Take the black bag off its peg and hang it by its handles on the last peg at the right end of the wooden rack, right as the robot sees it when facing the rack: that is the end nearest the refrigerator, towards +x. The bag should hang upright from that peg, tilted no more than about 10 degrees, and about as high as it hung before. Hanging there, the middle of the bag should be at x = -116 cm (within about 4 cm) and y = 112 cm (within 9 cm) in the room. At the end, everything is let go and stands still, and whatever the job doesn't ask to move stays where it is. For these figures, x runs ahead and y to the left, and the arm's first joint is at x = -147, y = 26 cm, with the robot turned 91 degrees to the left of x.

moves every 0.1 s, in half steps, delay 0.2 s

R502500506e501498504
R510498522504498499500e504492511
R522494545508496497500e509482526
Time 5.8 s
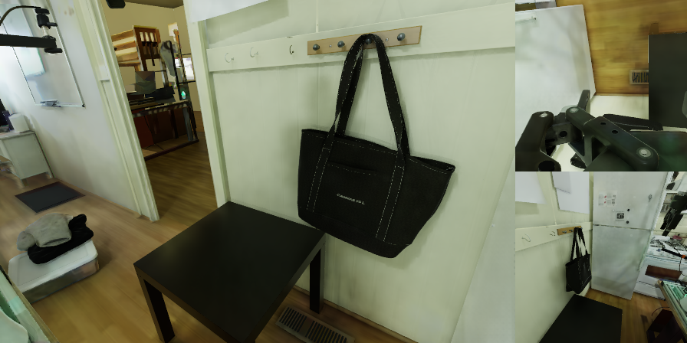C522 R462476346525596491429525566088e372428259

R537490576513492495500e517470543
R551486605517490494500e524458564
R566484630521488495500e533448584
R581484650523488494500e544440601
R596486666525486493500e557438616
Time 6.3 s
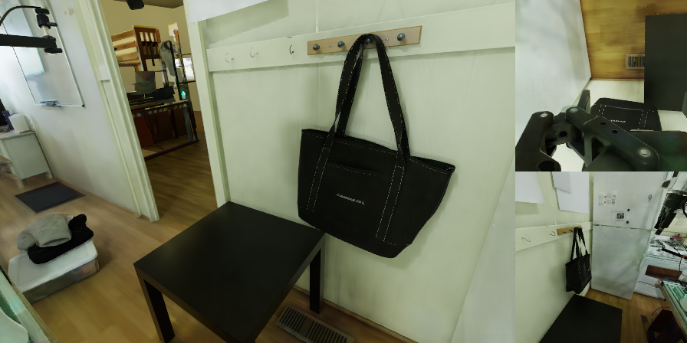C522 R467475357529596499428523565088e374425263

R608488678529486492500e571440626
R620490687531486491500e583446630
R629494688535486492500e596454632
R639496687537488491500e607464632
R646498678540490488500e616474627
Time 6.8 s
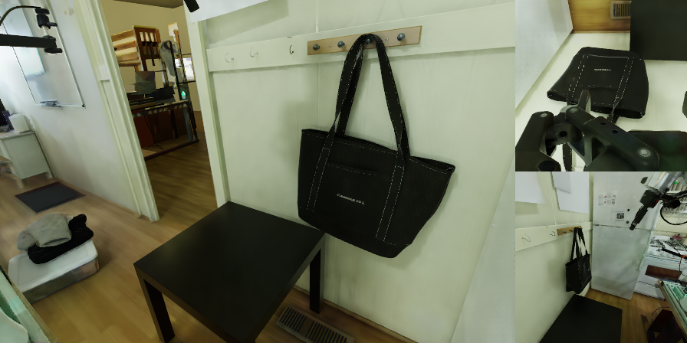C522 R484473387535591521424515564088e384415281

R652502665542494487500e623486623
R655504649542498487500e628498612
R655508630542502487500e629510603
R655508611540504486500e628520593
R652510591540506486500e624528582
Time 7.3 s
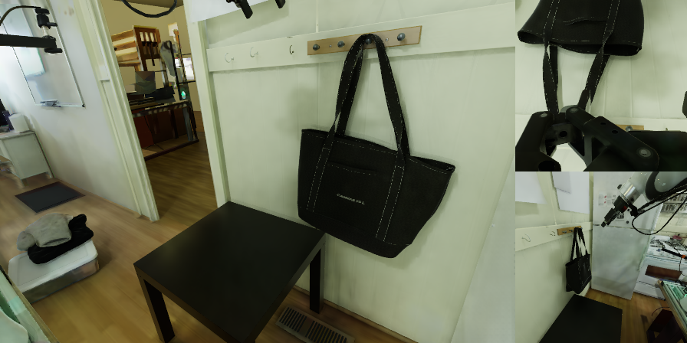C522 R510474417542579546423503564088e403411302

R645510570535510486500e615534570
R635510548531512487500e605536559
R621510532528512488500e594536546
R603506522526510489500e580534536
R580502517520508491500e562528527
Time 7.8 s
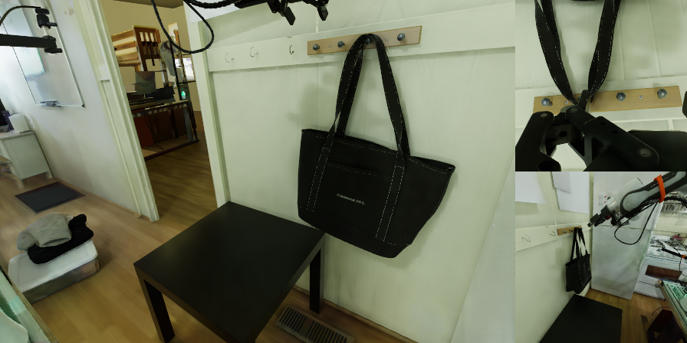C522 R535478430551563559428494569088e423415315

R553498513512506492500e542520517
R531492510506502494500e525512510
R515488507
R508486506
R505488502
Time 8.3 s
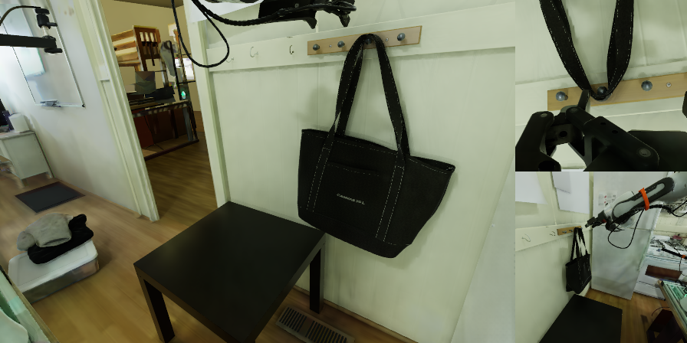C522 R547480432557555562431490572088e433420319

R505490502
R504494501
R503496501
hold
hold
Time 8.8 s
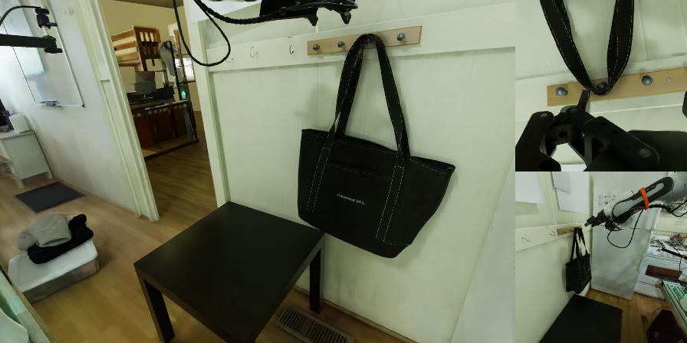C522 R548478433557554562431490572088e433420319

hold
hold
hold
hold
hold
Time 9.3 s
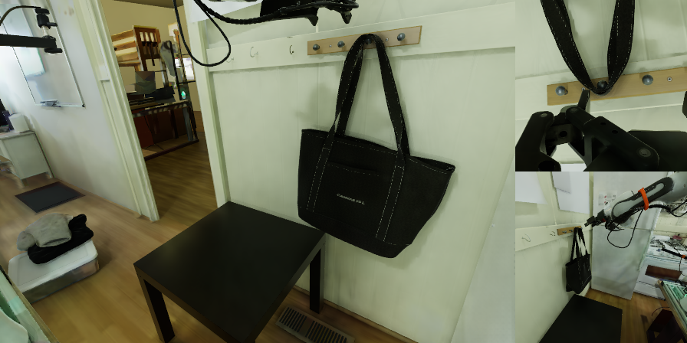C522 R548478433557553562431490572088e434420320

R509526514501500502472
R517552526499500504472
R517550526499500504476
R523560536499500504486
R527564541500500506495
R521550537
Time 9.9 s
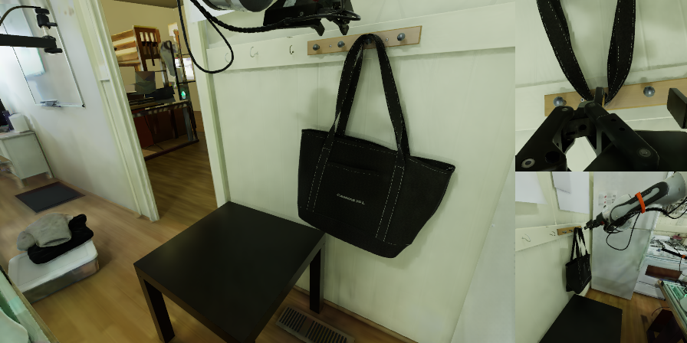C522 R550484435556555562431490571063e437422322

R525556540
R528562543499502504500
R523552536
R525558540499502504500
R528564543
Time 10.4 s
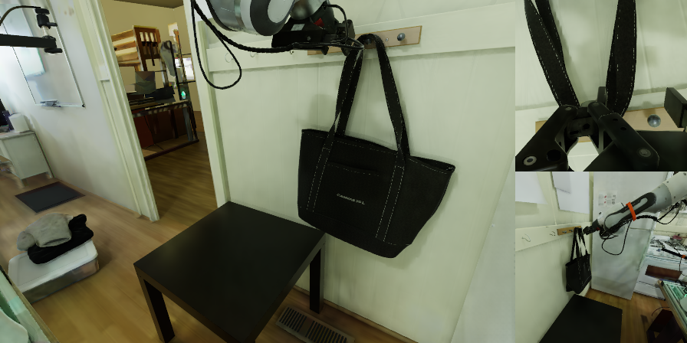C522 R553496441554557562431488571060e444429327

R526552538499502504500
R530558545
R533556546
R530552545
R530546545
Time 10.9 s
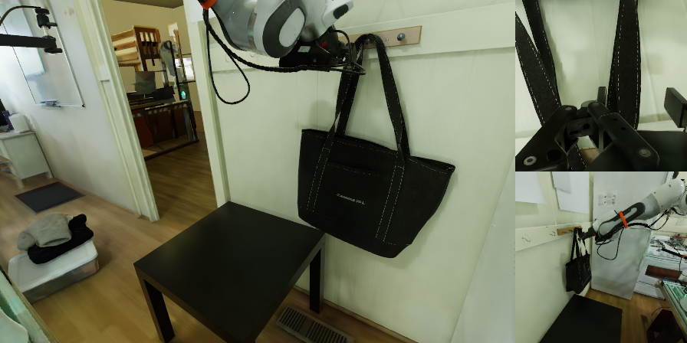C522 R558507447552559561431487571060e450437334

R529536541
R528526537
R524520532
R517512524
R512510521
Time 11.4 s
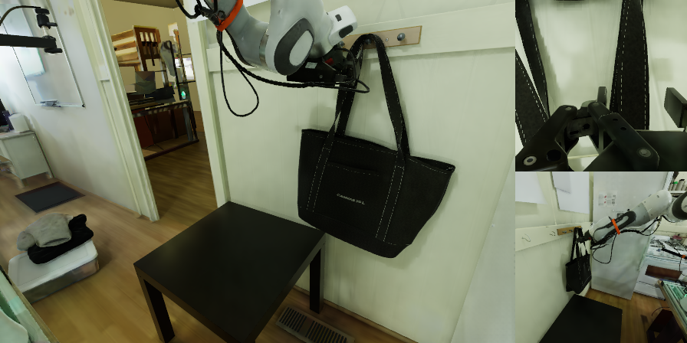C522 R563516453553559562431487571060e455445340

R508510518
R508512518
R508514518
R508514518
R505512515
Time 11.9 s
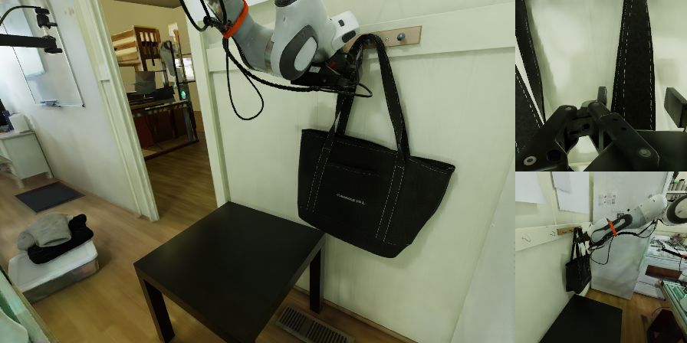C522 R565517456553558562431487571060e457450342

R502508512
R499506509
R496504508
R496502506
R496500506
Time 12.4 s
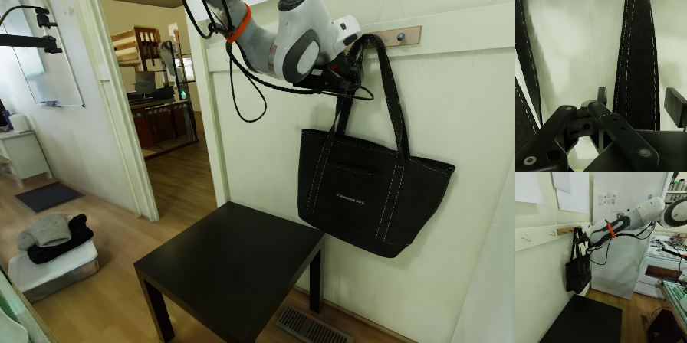C522 R567519457553558562431487571060e457452343

R497500503
hold
hold
R499502496
hold
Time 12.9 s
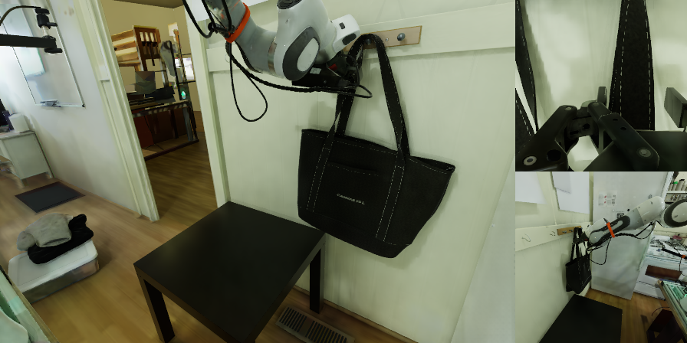C522 R566519458553559561431487572060e457452344

hold
R497500499500500500460
R497500499500500500460
R497498499500500500460
R497498499500500500460
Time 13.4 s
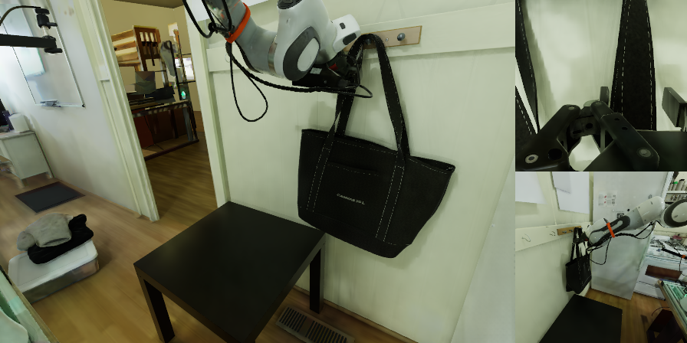C522 R566519458553559561432487572051e457452344

R497498499500500500463
R496496501501500502470
R496496499501500502470
R496496499501500502470
R495488498
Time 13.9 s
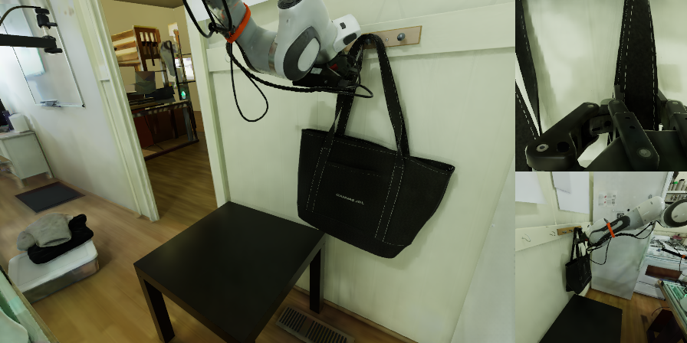C522 R567519458553559561432487572031e457452344

R493480498
R492474496
R492466494
R494466496
R496466495
R496468495
R498468494
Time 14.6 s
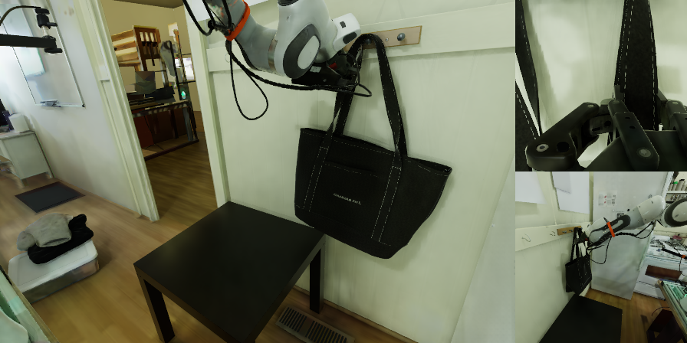C522 R566519458552560561432486572031e456452344

R498468494
R498470494
R499478496
R501490496
R501500497
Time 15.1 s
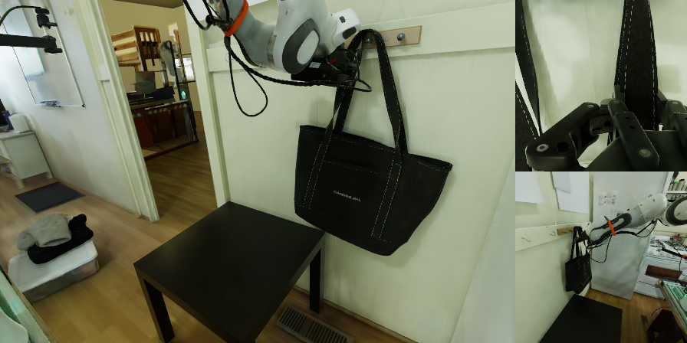C522 R566515458552560561432486572031e456450343

R503506497
R504504499
R506502500
R505498502
R503498503
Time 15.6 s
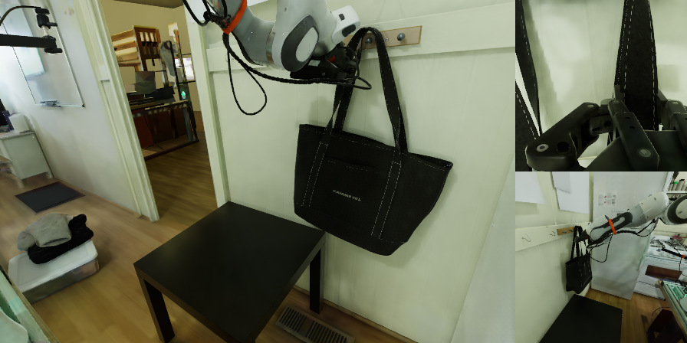C522 R565515457552560561432486572031e455449343

R503498503
R503498503
R503498503
R503498503
R503498503
R503498503
R492500490
R481500475
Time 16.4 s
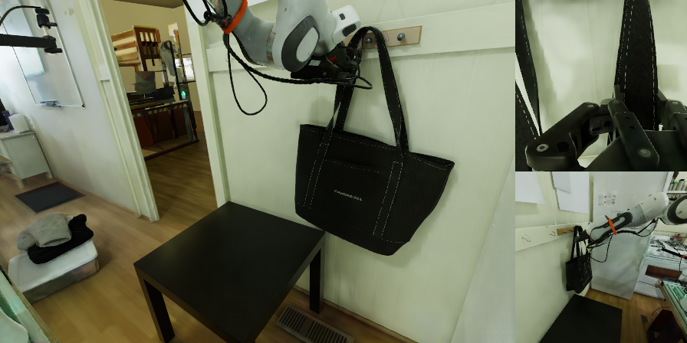C522 R565515457552560561432487572031e455449343

R472502455
R464504438
R484502423
R506498413
R534496414
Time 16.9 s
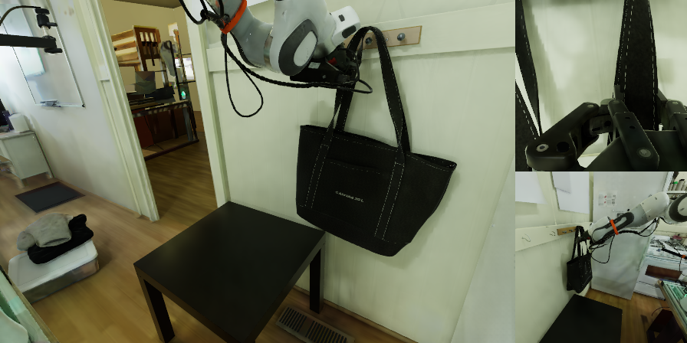C522 R565515453553558562432486572031e456447340

R553496422
R540498446
R537504479
R538508506
R537508534
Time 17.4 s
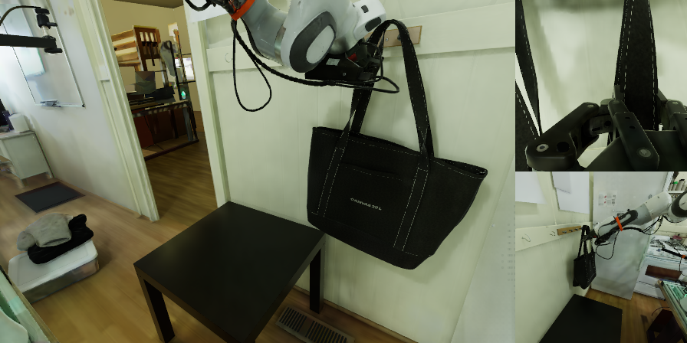C522 R573514438554558561433487573031e460444331

R540508548
R539510552
R537512551
R529512541
R526518531
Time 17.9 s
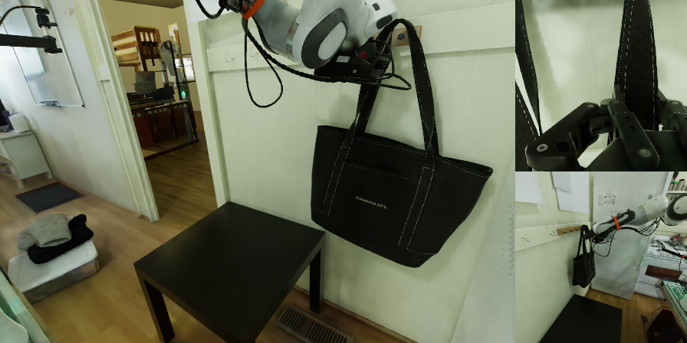C522 R578513442553559561432486572031e463449332

R521522524
R520524521
R516526516
R513528514
R511528513
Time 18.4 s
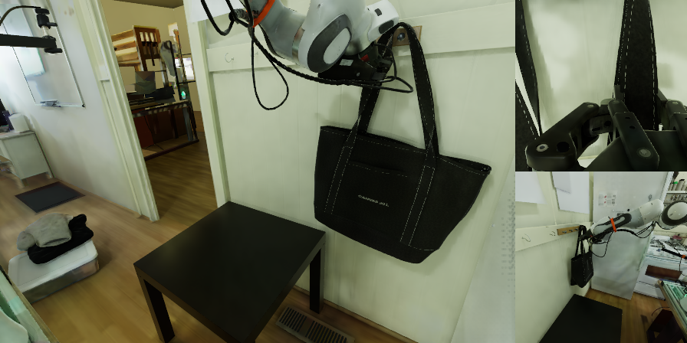C522 R581515446553558562431486571031e465454335

R508524512
R508518510
R507512508
R507508508
R506508506
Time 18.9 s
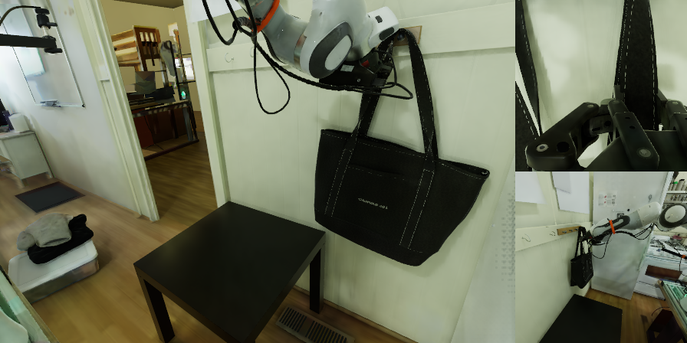C522 R582518447552559562431486571031e466457336

R505508507
R502506506
R501506504
R499506504
R499506504
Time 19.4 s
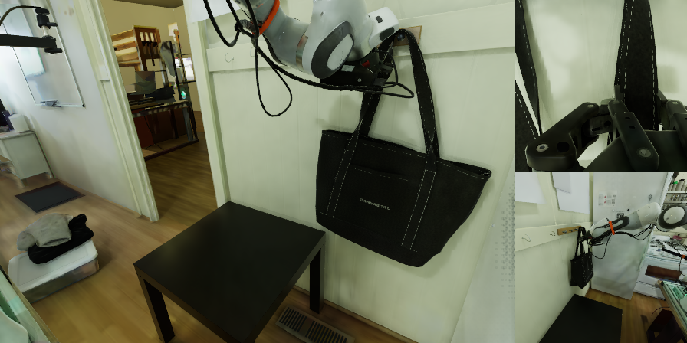C522 R583519447553559561432487572031e466458337

R499506504
R499506504
R499506504
R499504504
R499504504
R499506504
R499504504500500500540
R499504504500500500540
R499504504500500500540
R496514499499500503531
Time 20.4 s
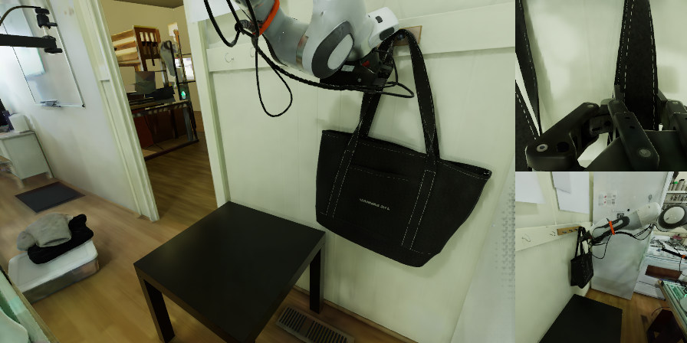C522 R583518447553559561431487572035e466458337

R494524494499500504522
R495524491499500504513
R484508478499500504521
R473488465499500503517
R456466447501504502514
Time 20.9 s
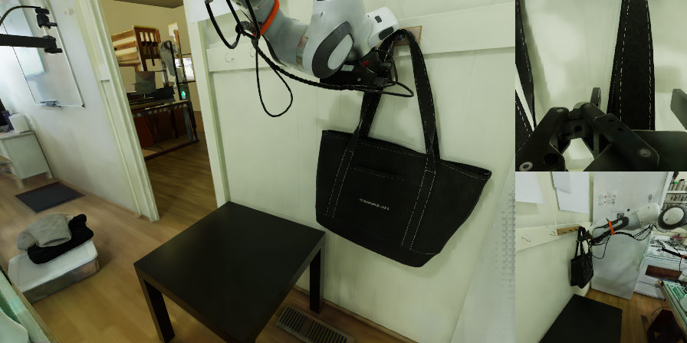C522 R583519448553559561431487572073e465458337

R442452436500508500505
R432448432499508503500
R428452432497510503500
R433460430498510505500
R441468434497510503500
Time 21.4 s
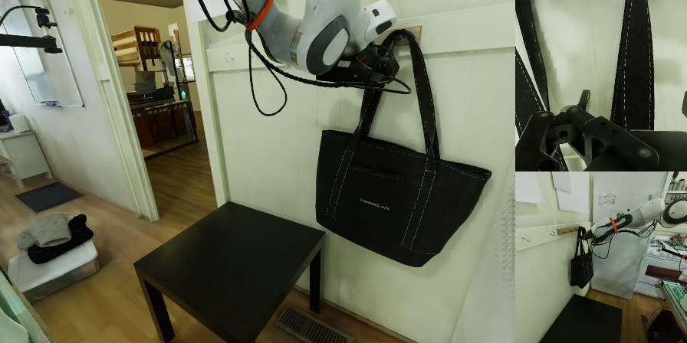C522 R580514443555558560433487574088e463451334

R446474442499510503500
R451480451499508503500
R457484462499506503500
R460484465499506503500
R465484468499506503500
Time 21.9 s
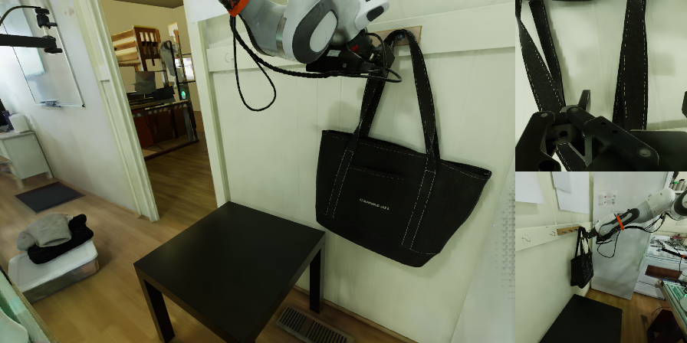C522 R574510435558559557437487577088e457441331

R466482469501508502500
R466482469501508502500
R467484473
R469486479
R474488481
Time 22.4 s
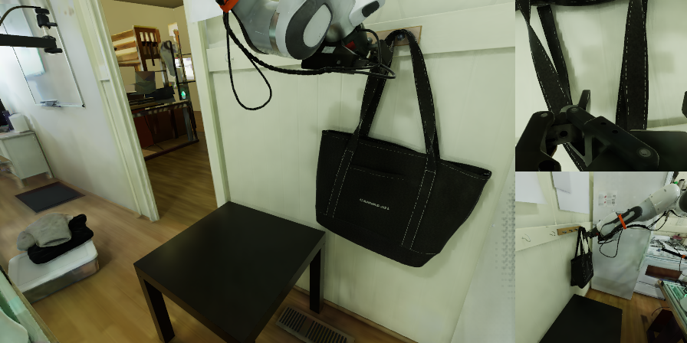C522 R572508432559559555440487579088e453437331

R477490483
R478492484
R478492484
R479494488
R484496491
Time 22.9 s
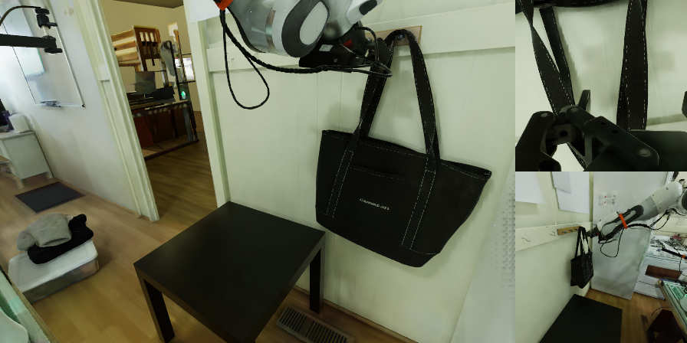C522 R571507431560559554441486580088e452436331

R492498494
R497502497
hold
R505504502
R505502502
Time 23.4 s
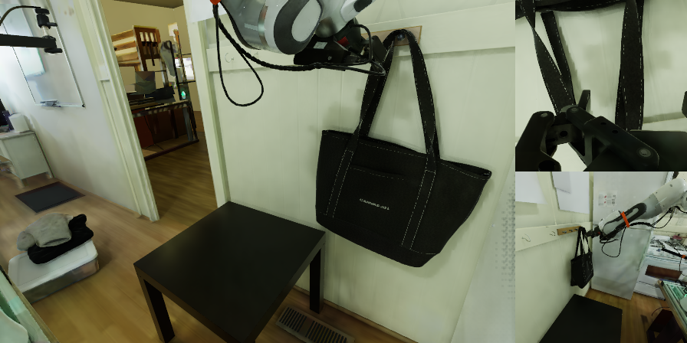C522 R568506429559560554442486580088e449433330

R506500504
R506500504
R506500504
R506500504
R506500504
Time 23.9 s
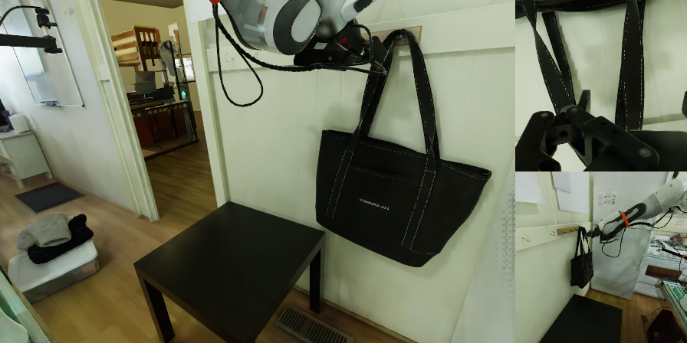C522 R568506429559560554441487580088e449433330

R506500504
R506500504
R506500504
R504502505
R503502503
R503502501
R501502502
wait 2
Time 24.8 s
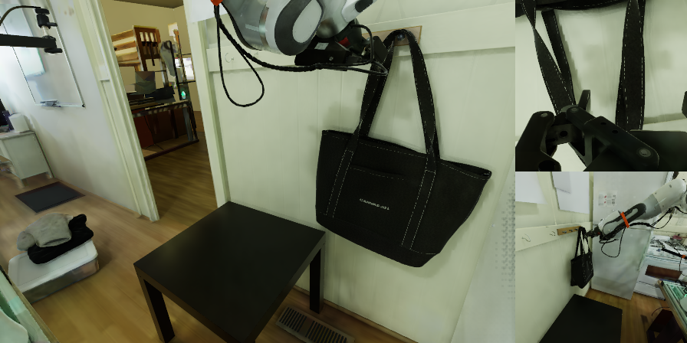C522 R568506430560559554441487580088e450434330

hold
hold
hold
hold
hold
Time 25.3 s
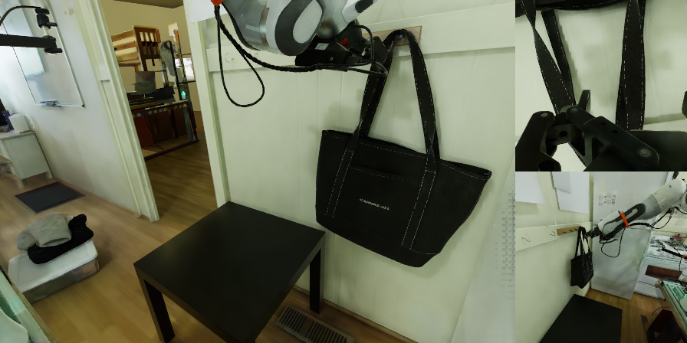C522 R569507430560559554441487580088e450434330

done
